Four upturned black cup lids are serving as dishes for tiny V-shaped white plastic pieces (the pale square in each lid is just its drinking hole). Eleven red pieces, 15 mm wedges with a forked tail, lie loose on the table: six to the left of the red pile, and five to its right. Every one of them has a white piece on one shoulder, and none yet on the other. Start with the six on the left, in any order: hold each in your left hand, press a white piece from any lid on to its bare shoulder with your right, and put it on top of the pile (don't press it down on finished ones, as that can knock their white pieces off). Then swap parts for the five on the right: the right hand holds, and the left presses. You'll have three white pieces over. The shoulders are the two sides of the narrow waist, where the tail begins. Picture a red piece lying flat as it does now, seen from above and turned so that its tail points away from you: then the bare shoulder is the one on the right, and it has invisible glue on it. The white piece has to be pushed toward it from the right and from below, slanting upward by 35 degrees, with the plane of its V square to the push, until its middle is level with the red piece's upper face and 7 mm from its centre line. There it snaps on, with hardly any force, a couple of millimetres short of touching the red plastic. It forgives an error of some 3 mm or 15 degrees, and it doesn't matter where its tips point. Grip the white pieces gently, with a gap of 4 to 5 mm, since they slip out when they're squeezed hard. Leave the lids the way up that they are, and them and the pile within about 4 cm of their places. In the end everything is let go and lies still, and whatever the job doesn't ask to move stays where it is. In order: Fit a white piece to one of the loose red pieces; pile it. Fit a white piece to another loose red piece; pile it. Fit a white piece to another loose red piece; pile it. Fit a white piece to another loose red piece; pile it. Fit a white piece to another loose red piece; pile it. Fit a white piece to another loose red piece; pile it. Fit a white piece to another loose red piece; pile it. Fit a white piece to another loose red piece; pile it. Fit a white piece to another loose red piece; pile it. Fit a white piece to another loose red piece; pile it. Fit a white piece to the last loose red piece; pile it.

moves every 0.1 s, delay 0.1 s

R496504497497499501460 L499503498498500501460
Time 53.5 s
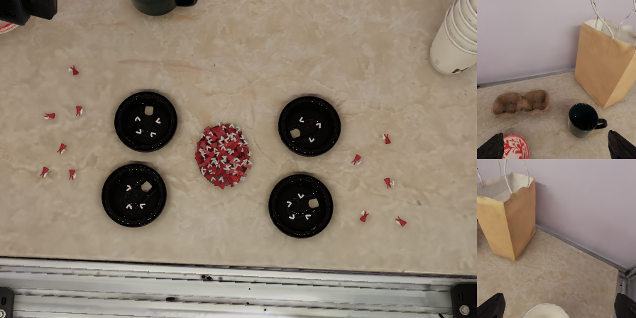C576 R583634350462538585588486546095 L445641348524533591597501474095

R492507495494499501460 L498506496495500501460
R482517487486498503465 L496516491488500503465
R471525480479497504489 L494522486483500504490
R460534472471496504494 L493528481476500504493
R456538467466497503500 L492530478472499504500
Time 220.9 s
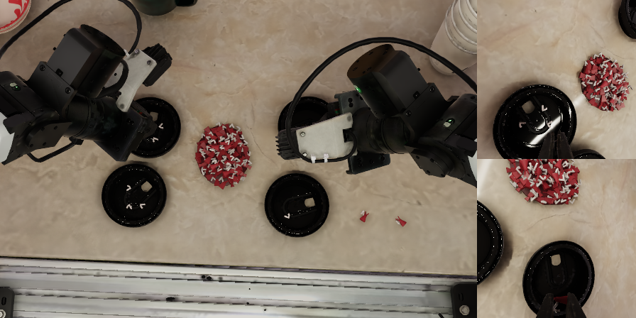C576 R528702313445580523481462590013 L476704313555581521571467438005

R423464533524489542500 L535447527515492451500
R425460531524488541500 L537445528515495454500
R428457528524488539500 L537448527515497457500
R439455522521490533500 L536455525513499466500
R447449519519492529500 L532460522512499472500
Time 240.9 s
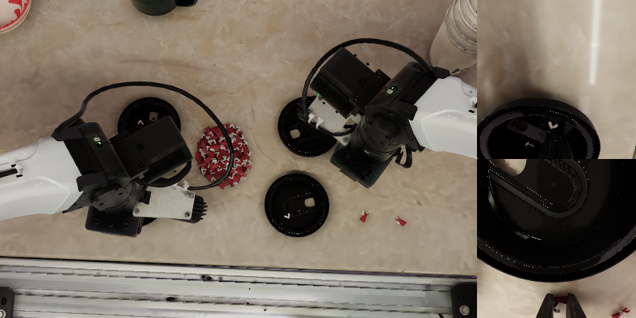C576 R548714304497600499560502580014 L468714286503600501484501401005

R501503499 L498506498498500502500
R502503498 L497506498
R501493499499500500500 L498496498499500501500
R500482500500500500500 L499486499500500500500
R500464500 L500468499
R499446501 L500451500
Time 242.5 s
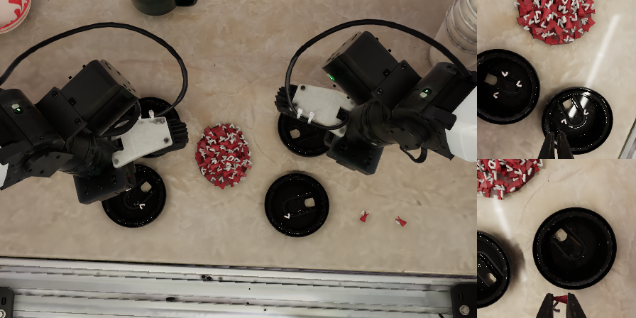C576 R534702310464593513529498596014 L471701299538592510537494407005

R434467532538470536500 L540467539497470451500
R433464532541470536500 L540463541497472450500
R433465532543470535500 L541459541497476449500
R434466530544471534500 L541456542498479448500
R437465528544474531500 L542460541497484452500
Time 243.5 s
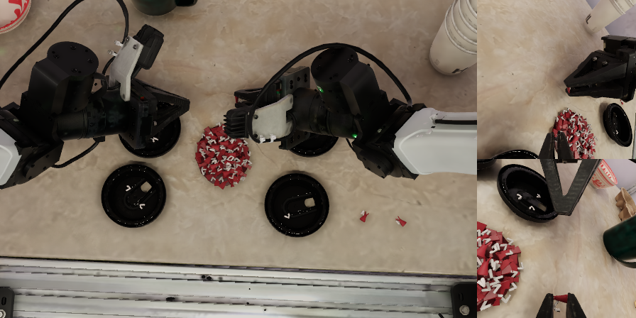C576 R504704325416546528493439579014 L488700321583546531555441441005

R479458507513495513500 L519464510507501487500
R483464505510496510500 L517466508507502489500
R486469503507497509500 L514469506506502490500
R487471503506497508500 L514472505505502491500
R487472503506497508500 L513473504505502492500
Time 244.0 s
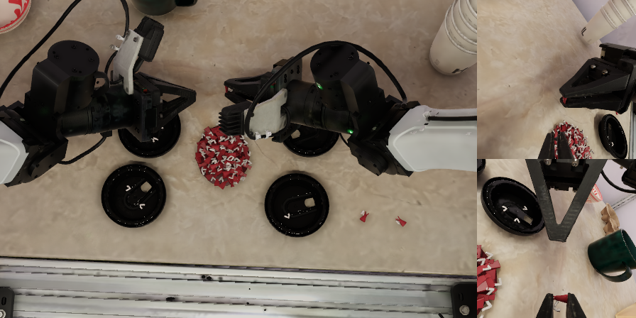C576 R501700326414541530494434575014 L489698323585542533553439441005

R488474502505497507500 L513474504505502492500
R492480501504498505500 L511476503505502493500
R496489499502499503500 L508483501504502495500
R499494498 L504490500502501497500
R499495498 L502494500
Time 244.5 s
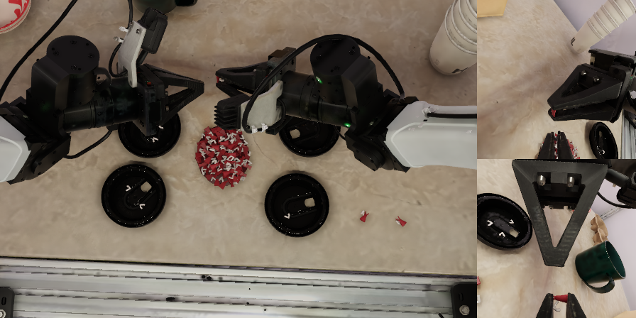C576 R499695328411534529497430572014 L493692324588535533548438438005

R500496498 L500497500
R500497498 L500498500
R501497499
R501498500
hold
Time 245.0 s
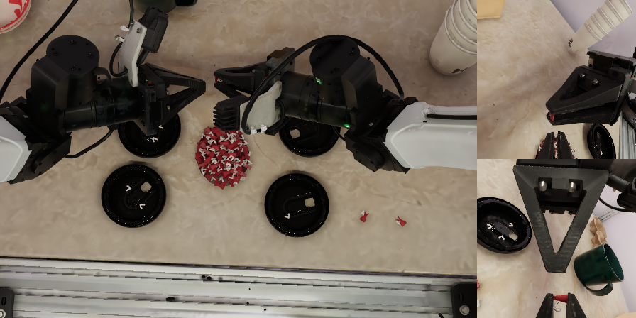C576 R498694327410533529497430571014 L493692324588534533548438438005

R501502500
R501503500
R501503500
R501503500
R501503500
R501503500
R501503500
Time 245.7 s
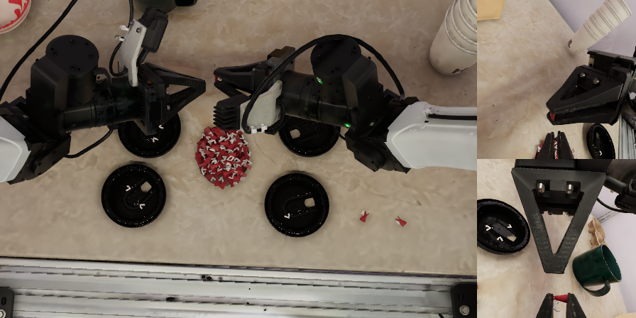C576 R498693327410533529497430571014 L493691324588534533547438438005

R501503500
R501503500
R501503500 L500501501
R501503500 L502500502
R501503500 L503500502
R501502499 L503499502
R501502499 L502501502
R501502499 L501503502
L501504502
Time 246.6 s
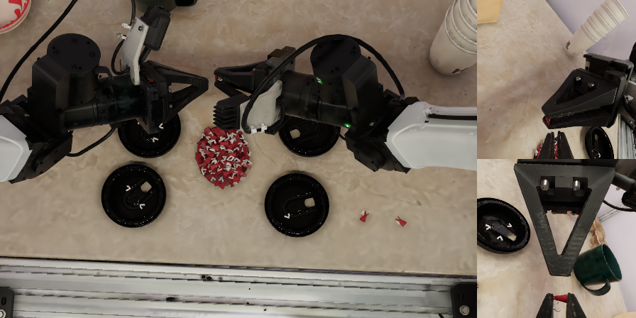C576 R498694327411533530497430571013 L494690325588533533547438437005

L501504502
L502505502
L502506502
L501506502
L501507502
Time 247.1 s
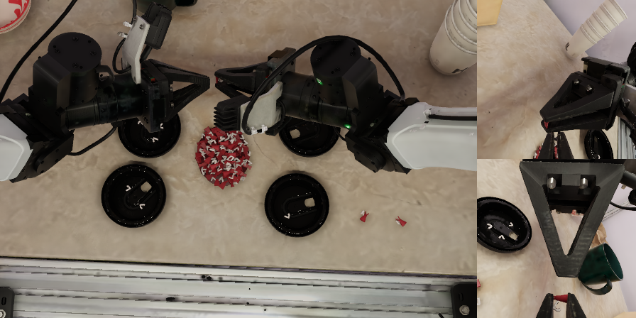C576 R498694327411534529497430571013 L494689325588532534547438436005

L500508502
L500508502
L500508501
L500509500
L499509500
L499507500
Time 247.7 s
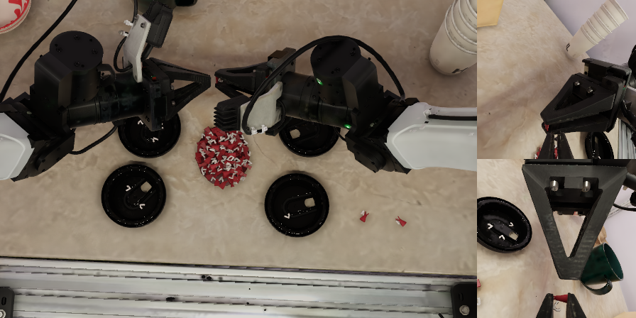C576 R498694327411534529497430571013 L495690325588533534547438437005

L500503500
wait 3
L500500500
L500501500
L500502500
L501502500
hold
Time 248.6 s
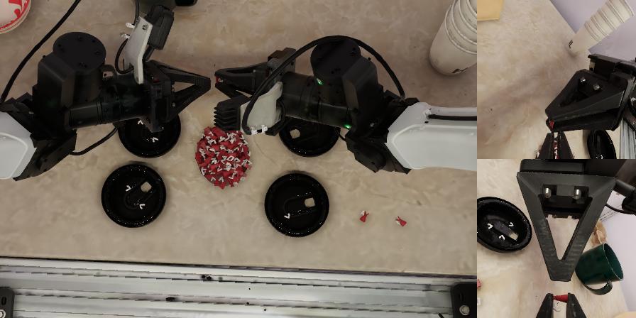C576 R498694327411534529497430571013 L494692325588535533548438438005

hold
L502499500
L502499500
L502499501
L502498501
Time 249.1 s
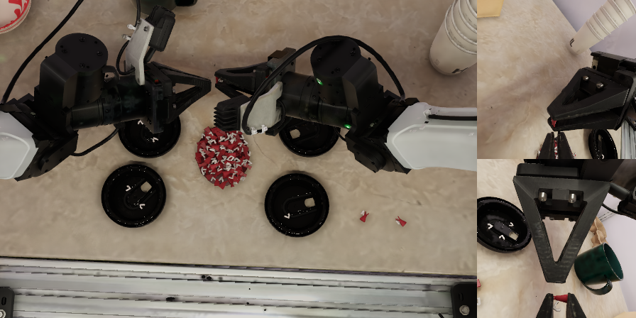C576 R498694327411534529497430571013 L495693325588535533548438438005

L502498501
L502498501
L502498501
L502499501
L502500501
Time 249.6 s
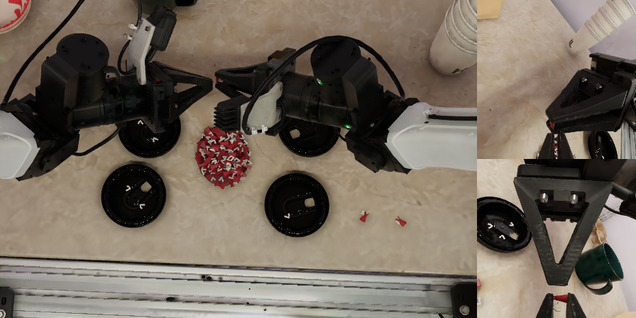C576 R498694327411534529497430571013 L495692325588534533548438438005

hold
hold
L501500501
L502500501
L503500501
L503501501
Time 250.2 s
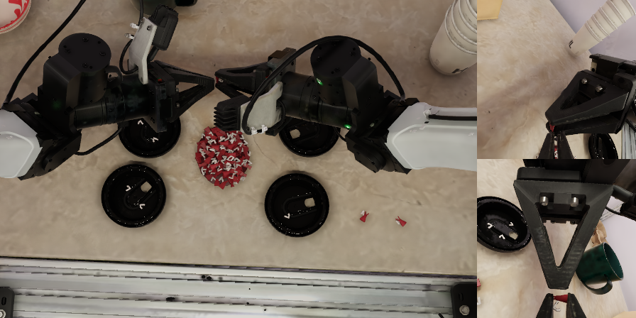C576 R498694327411534530497430571013 L496693326588534534548438438005

L503501501
L504501501
R499498499 L504501501
R499498500 L503500501
R499498500
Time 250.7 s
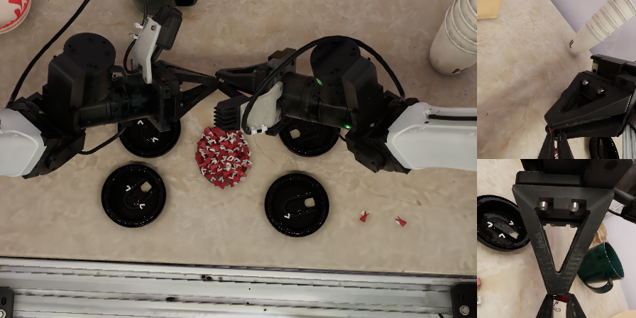C576 R498694327411534530497430572013 L497693326588534533548438438005

hold
hold
L500499501500500500516
L500499501500500500516
L500499500500500500512
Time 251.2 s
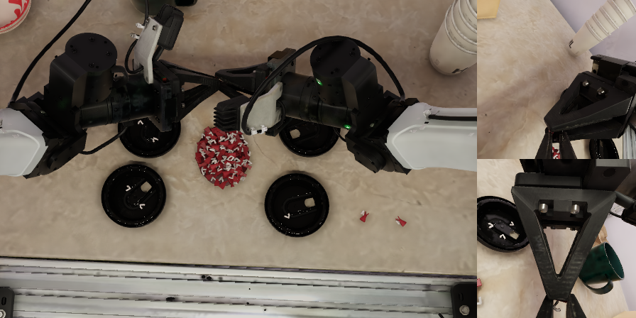C576 R498694327411534529497430572013 L497693326588534533548438438019

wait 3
L497500498
L494499498
L486498495502501503500
L478496492505501506500
L470498487512505515500
L464498487518507523500
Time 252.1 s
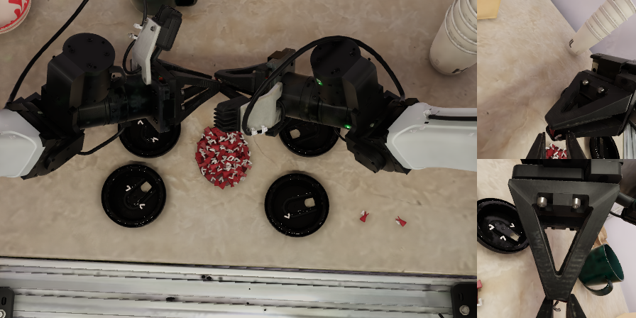C576 R498694327410534529497430571013 L495692325587536534549441436020

L462504488524512532500
L461515487527515540500
L459523486527520546500
L459523488527524548500
R500501500498501499500 L458518488526529548500
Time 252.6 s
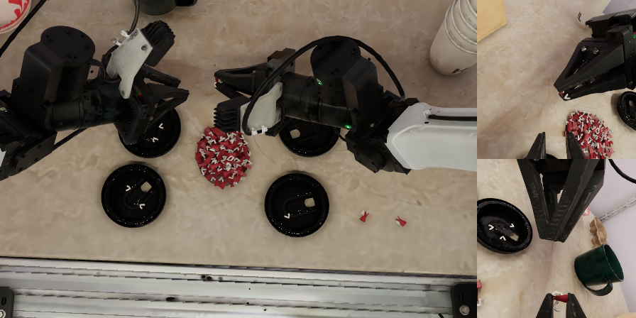C576 R498694327410534529497430571013 L484692322575557534550485415020

R500501498496502498500 L456517487525533548500
R499502495489504495500 L454517485521537549500
R499502491482505491500 L453517484518541548500
R498503486475508488500 L453515483515545547500
R499506481471509485500 L452517482511547547500
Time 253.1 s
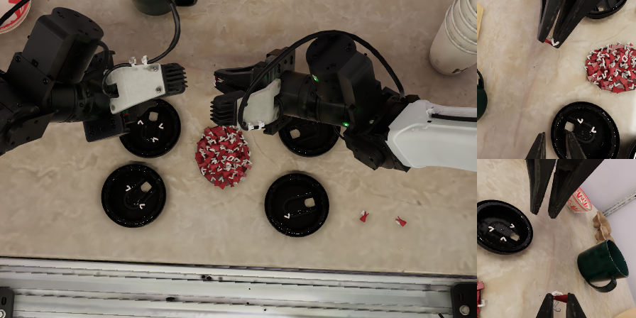C576 R497692327413540529498438579013 L474694321553580529508530405020

R502514478468511481500 L451520479506551546500
R506521476466513478500 L451523478501553546500
R508525476466515475500 L452524477496552542500
R511525474467516474500 L454522477493550538500
R512523474469516473500 L460519478491540530500
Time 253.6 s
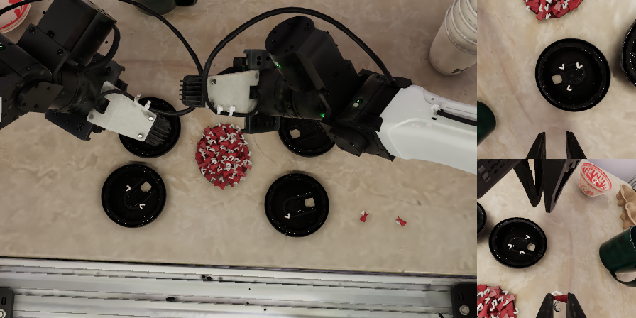C576 R494690322424561523502467594013 L463699318524596516443528423020

R514526473471517472500 L466516479490531523500
R515531473472518470500 L473512481491520516500
R517539472472518468500 L479510484492512511500
R520542471474518466500 L483508486492507508500
R522539471476519465500 L486508488492504507500
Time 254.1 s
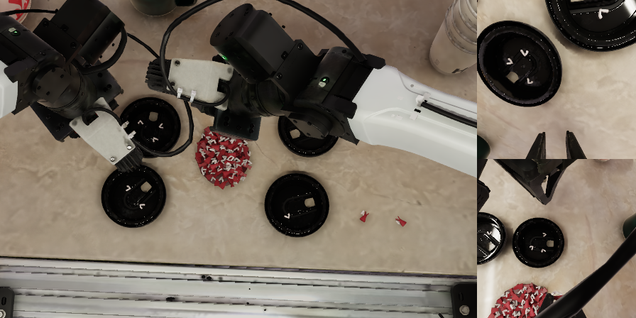C576 R491689316443581516516492598013 L457702316511599510422515439020

R522534471479519465500 L487508488493503506500
R522531471481519465500 L487506489493502505500
R524530471484518466500 L488504489494502505500
R527531473486516466500 L488504489494501505500
R530535476488513469500 L488504489494501505500
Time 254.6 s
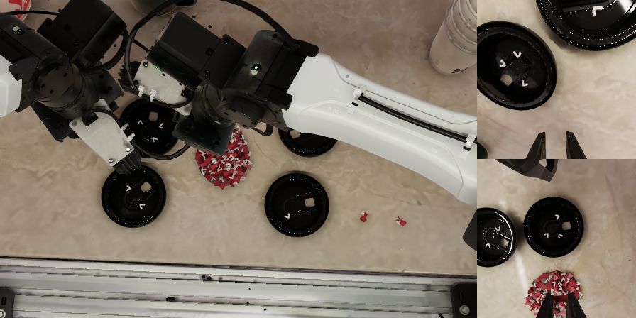C576 R489692310468595508535504593013 L457703316510599508421513440020

R529537480490509472500 L488504488494501505500
R530541483491506475500 L489503489494501504500
R526541486493503478500 L491502492495501503500
R523538488494501482500 L495502494497501502500
R519533489495500485500 L498501497
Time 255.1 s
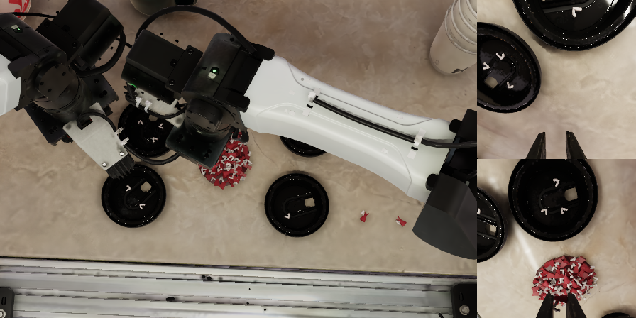C576 R493700307487599502544504590013 L454704313506600503420507440020

R517526490496499488500
R515522490497499489500
R515522490497499489500
R516523490496499489500
R515522490496499489500
R515522490496498489500
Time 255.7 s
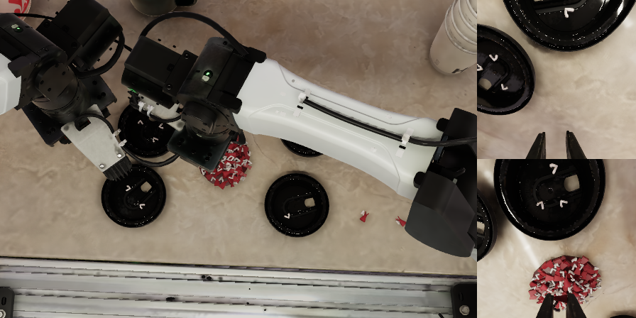C576 R494702307489599502545504589013 L453704313505600503420506441020

R515521490497498489500
R515519490497498490500
R514518491497498490500
R513516491497499491500
R511513493498499492500
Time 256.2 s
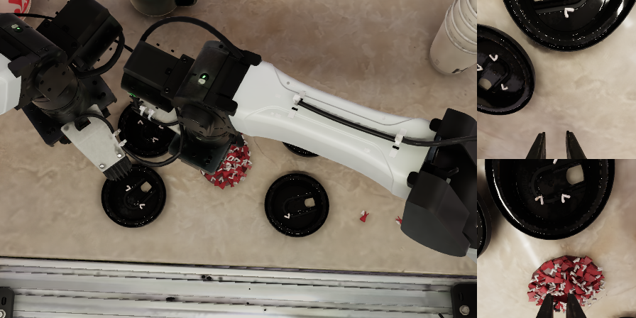C576 R495706306494600500544503590013 L453704313505600503420506441020

R507506496499499496500
R503499499
R501497501
R501497501
R500498501
R500498501
